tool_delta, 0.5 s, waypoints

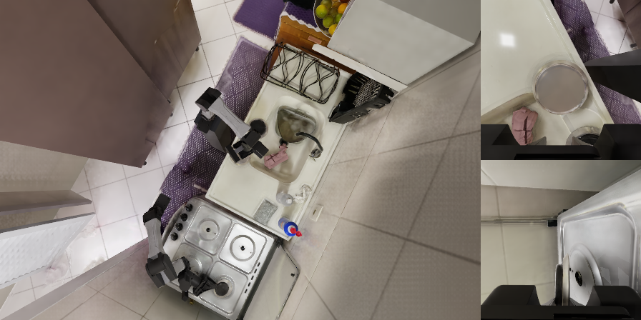R -140 1419 -561, 74 26 -62, -20 97 16, 19. L 49 1268 200, -17 98 -12, -56 1 83, 37. Camera 1466, 0 99 10, 100 0 0

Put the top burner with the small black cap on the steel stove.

R502527505479500500497 L500501499500500499501
